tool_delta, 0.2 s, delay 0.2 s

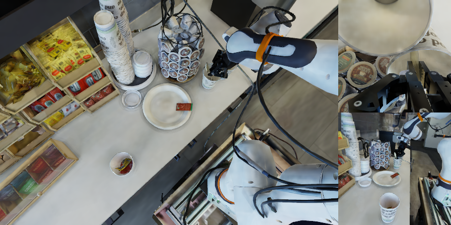R 184 777 438, -44 90 -1, 4 0 -100, 13. Camera 882, 0 95 31, 100 0 0

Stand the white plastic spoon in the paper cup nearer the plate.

R500503504500501500511
